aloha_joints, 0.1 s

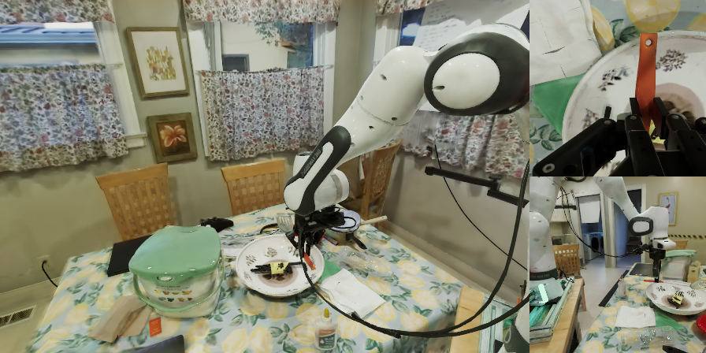R joints 21 23 -26 -128 20 149 14, 550 -48 158, 3 1 -100, 54 84 3, 18. Camera 161 560 711, 63 -69 -36, -76 -65 -6
[0.373, 0.396, -0.450, -2.227, 0.348, 2.593, 0.237, 0.20]

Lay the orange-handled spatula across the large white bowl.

[0.376, 0.530, -0.425, -2.060, 0.353, 2.520, 0.286, 0.00]
